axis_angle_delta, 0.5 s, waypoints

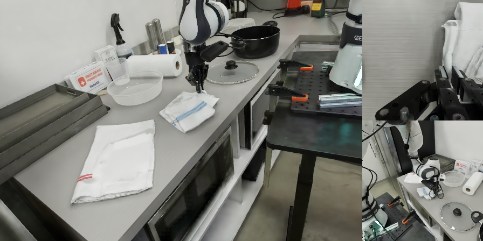R 496 -60 39, -2 0 -100, 19 98 0, 9. Camera 117 720 476, 45 -71 -55, -89 -43 -17

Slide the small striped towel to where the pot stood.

position: 1.2 -0.4 -0.7; rotation: -0.44 -0.86 0.26 1.2; gripper: 0.0
